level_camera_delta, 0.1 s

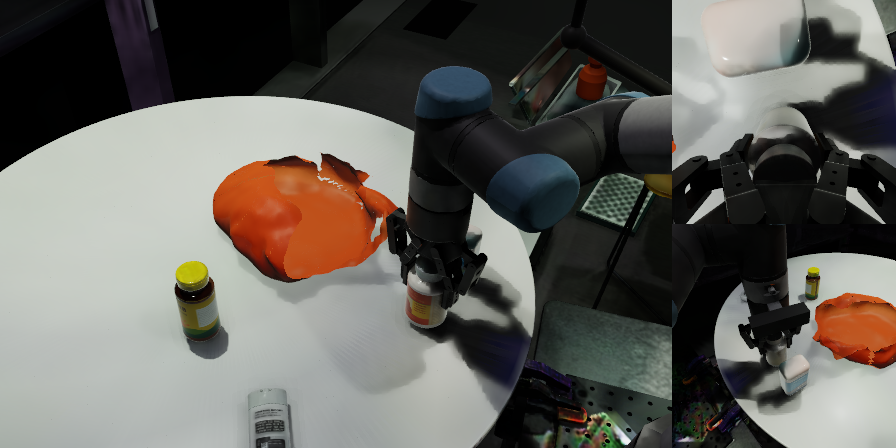R 121 675 647, 0 100 0, 74 0 -67, 53. Camera 736, 0 66 75, 100 0 0

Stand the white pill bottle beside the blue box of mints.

R500506499500500500460
